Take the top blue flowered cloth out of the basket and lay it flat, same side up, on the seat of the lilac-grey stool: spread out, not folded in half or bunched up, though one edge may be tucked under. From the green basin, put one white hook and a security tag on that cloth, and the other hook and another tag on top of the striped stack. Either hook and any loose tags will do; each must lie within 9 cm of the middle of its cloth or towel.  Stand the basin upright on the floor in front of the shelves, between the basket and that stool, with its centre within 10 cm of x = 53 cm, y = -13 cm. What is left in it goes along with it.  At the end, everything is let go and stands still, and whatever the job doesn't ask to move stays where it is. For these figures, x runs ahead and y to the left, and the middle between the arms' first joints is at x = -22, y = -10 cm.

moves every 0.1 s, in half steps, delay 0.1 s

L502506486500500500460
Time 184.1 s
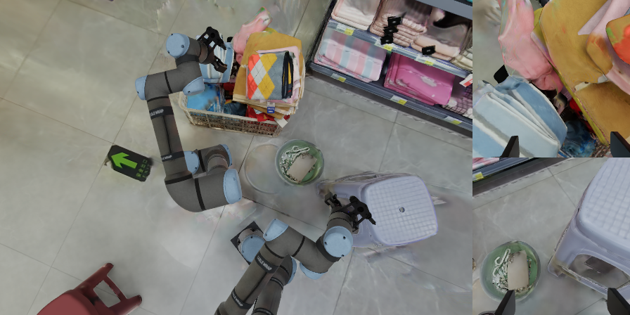C580 R599769254539585535564502423088 L481771406539586533562502422088

L504510471501502501460
L511526430502504504460
L516540394502506504490
L522556354502508507460
L527568324503510508460
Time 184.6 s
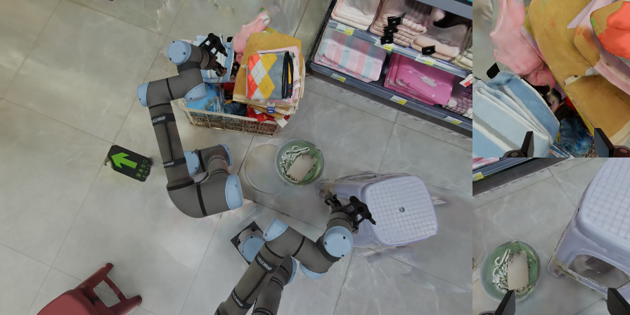C580 R599769254539585535564502423088 L482773399538586533561503421055

L536580308503512508471
L541590299505512510471
L554600303504512511475
L563608308504512511488
L579618319504514511500
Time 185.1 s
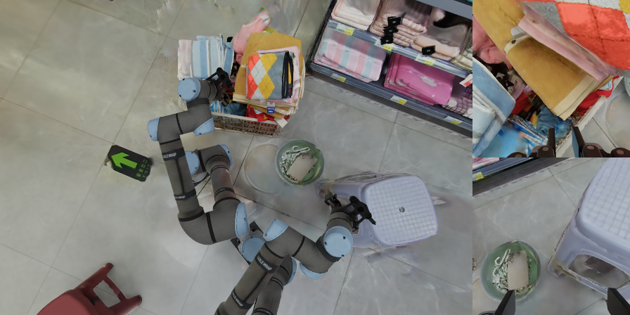C580 R599769254539585535564502423088 L488785371536587532556507417019

L590626329504514511500
L604634349505512510500
L616640362505512510500
L630646383506512508500
L641650398506512508500
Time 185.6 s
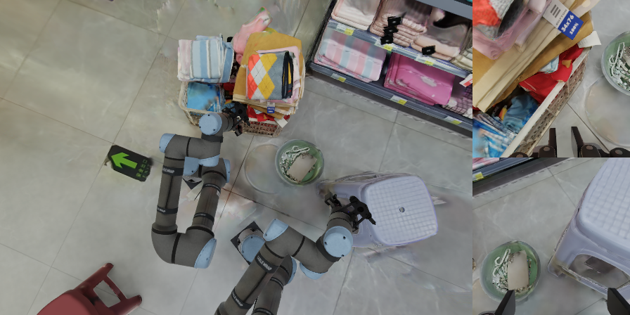C580 R599769254539585535564502423088 L502804346533589531549512414018

L649654413506512508500
L654658422506512508500
L657664434506512508500
L658666442506512508500
L659670453505512510500
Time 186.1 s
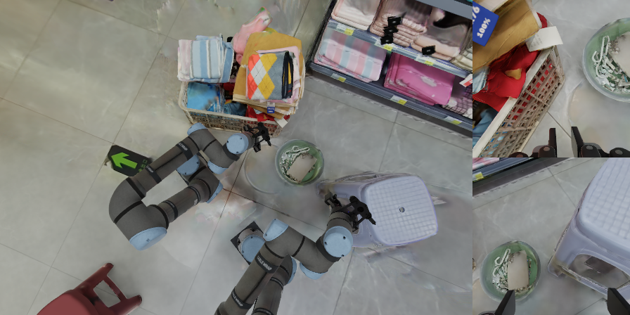C580 R599769254539585535564502423088 L525827334531590531543516411018

L658672460505512510500
L657674470505512510500
L659674480505512510500
L658674487505512510500
L658674493505512510500
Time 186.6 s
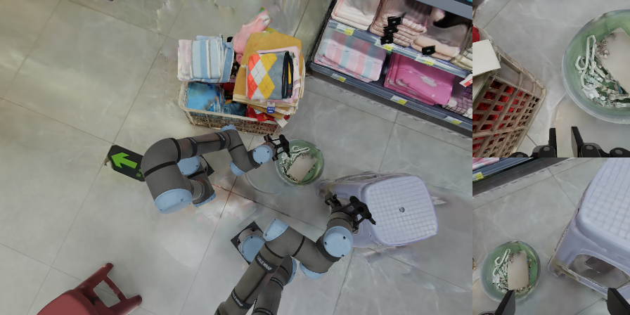C580 R599769254539585535564502423088 L546850329528591531537520409018

L658676496505512510500
L657676497505512510500
L653680502503512508500
L648684505503512508500
L621684517503508505500
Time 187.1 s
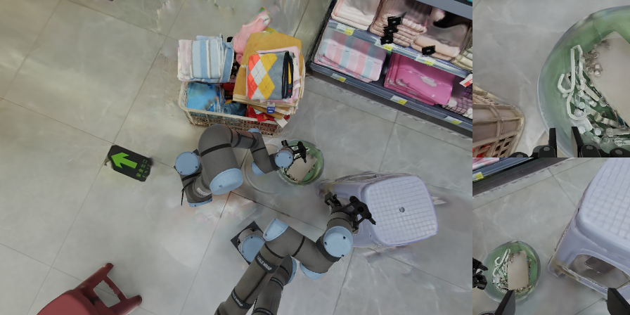C580 R599769254539585535564502423088 L572878329525591532529524407018

L597682527502506504500
L566652529
L544622528
L527580521
L514548515
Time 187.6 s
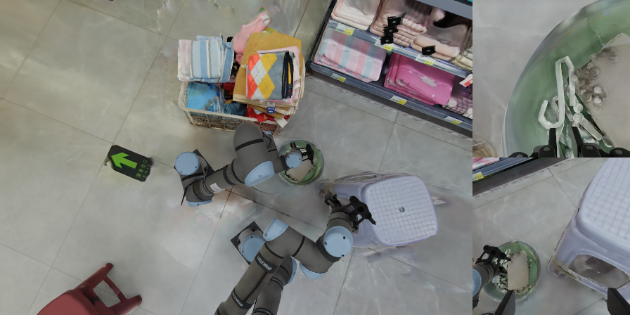C580 R599769254539585535564502423088 L586903332524592532526526407018

L508526509
L503512505
L503506503
L503502503
hold
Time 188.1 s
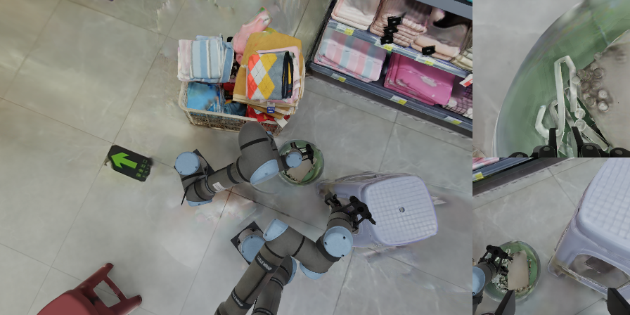C580 R599769254539585535564502423088 L587907333524592532526526407018

hold
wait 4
L503512503
L505524507
L511542512
L514554518
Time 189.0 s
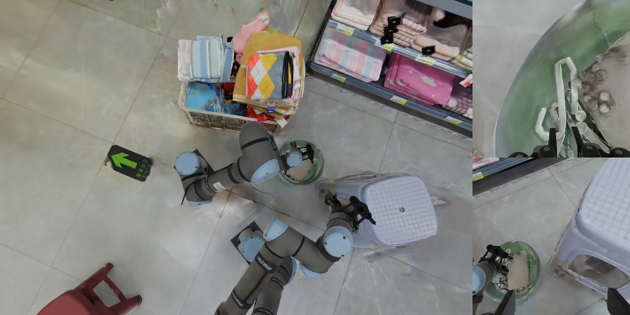C580 R599769254539585535564502423088 L588909334524592532526526407018

L514556518
L514554518
L509538514
L506526508
L503514505500500500481
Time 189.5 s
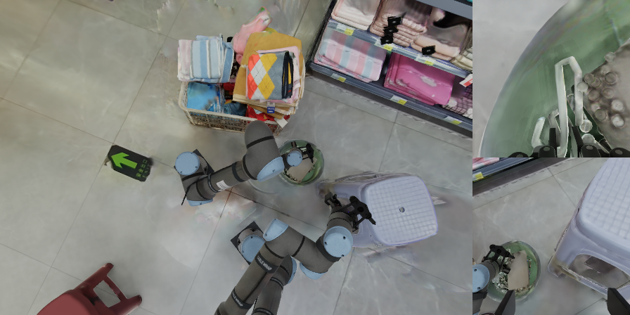C580 R599769254539585535564502423088 L590916336524592532526526407018

L501508501500500500481
L501504501500500500481
hold
L500502500500500500490
L500500500500500500493
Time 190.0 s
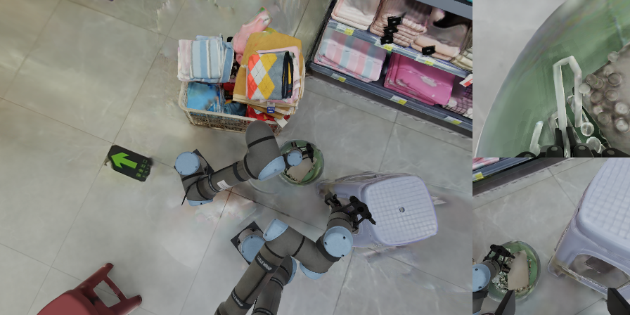C580 R599769254539585535564502423088 L590917337524592532526526407007

L500500500500500500493
L500500500500500500493
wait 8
L495484493
L491470489
L484438478
L477410469
L465372458
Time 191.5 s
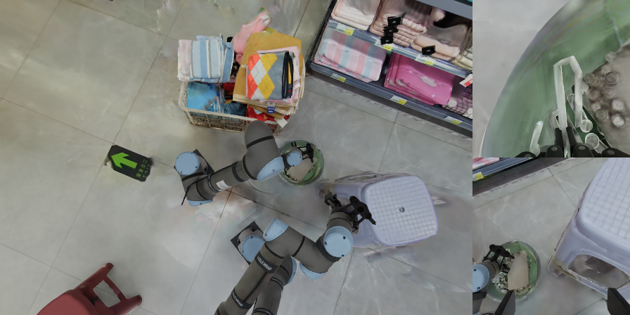C580 R599769254539585535564502423088 L589914336524592532526525407007

L453342450
L421328454500492500493
L393322458499484499493
L362328469496476499493
L338336477494470498493
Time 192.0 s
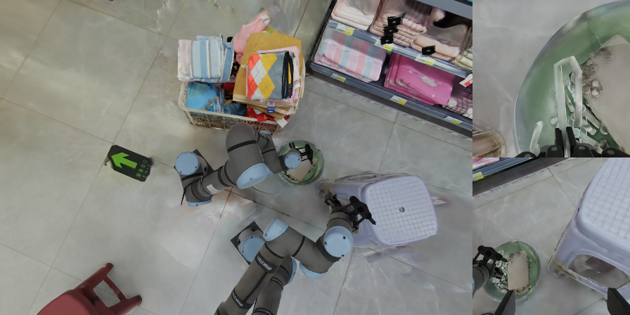C580 R599769254539585535564502423088 L581891330523592532528525407007

L323344483493466496493
L316350487493464496493
L311352488493462496493
L311354488493462496493
L309356489493462496493
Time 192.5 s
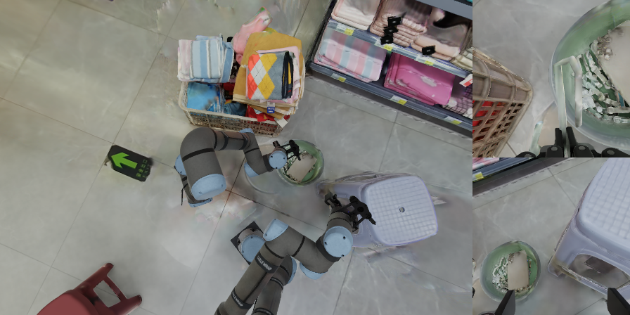C580 R599769254539585535564502423088 L558869327520592533542522412007

L309356489493462496493
L310356495491462498493
L310356500490462496493
L312356510490460496493
L314356517490460496493
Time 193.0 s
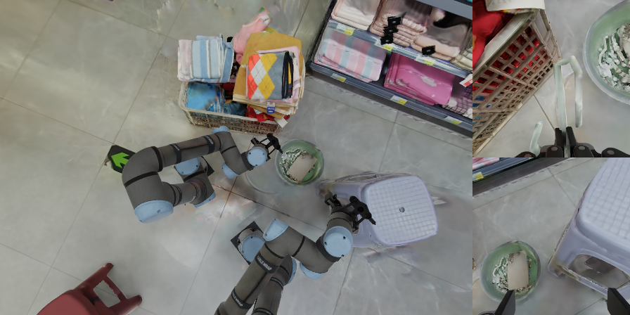C580 R599769254539585535564502423088 L527844327515594532561517423007

L316354530493460496493
L321350539493462496493
L326350552493462496493
L329350560493462496493
L334352573493462496493
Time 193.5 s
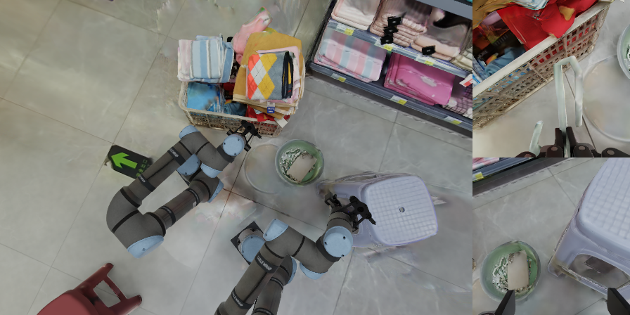C580 R599769254539585535564502423088 L500822333510595530576513436007

L339354585493462496493
L348362603493460496493
L356368618493458496493
L369382643493458496493
L378396662491458495493
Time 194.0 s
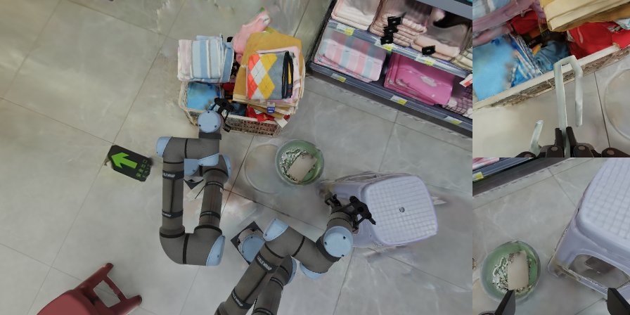C580 R599769254539585535564502423088 L477800348505596528588509453007

L394420684491458495493
L408438701491458495493
L428462717493458496493
L445480726493460496493
L458496732493460496493
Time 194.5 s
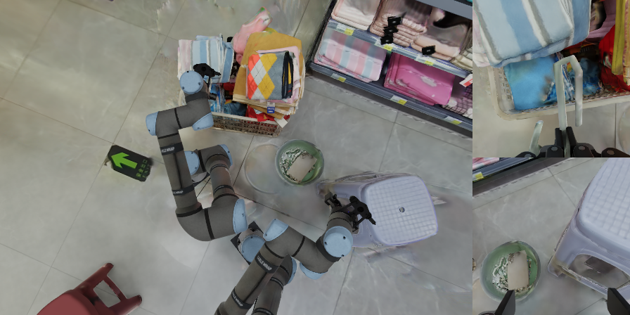C580 R599769254539585535564502423088 L462788373503597524595505471007

L468504736493462496493
L474520723493464496493
L479534708493468496493
L488562668496478499493
L494584631497486500493
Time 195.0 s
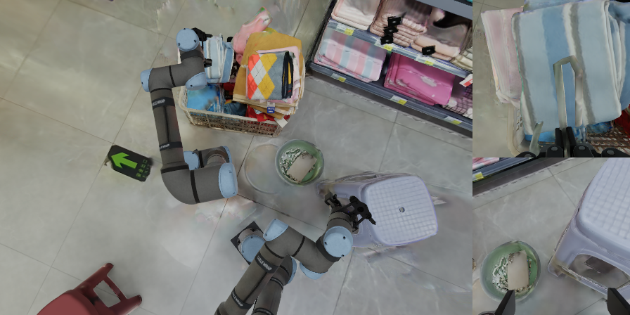C580 R599769254539585535564502423088 L456789410500598520600502492007

L497586585497492500493
L500580551
L502560525500498500516
L501538511500498500516
L502522504500500500516
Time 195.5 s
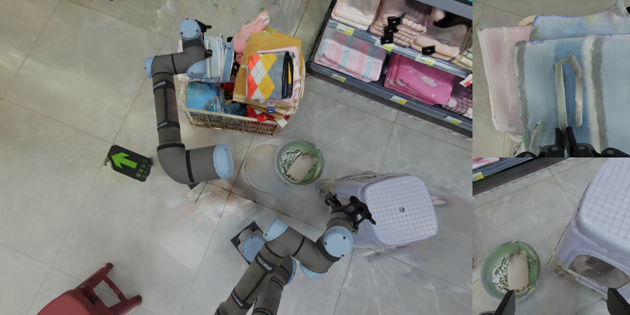C580 R599769254539585535564502423088 L455800423499598519600502497007

L501512501500500500516
L501506501500500500513
L501504499
hold
hold
